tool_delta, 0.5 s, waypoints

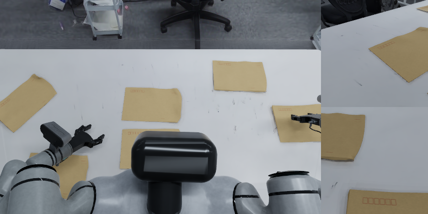R 561 891 403, -5 84 54, 100 0 9, 64. L -254 895 336, 47 61 64, 81 0 -59, 64. Camera 944, 0 89 45, 100 0 0

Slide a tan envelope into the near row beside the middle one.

R500491519508522492501 L489447486524499483499
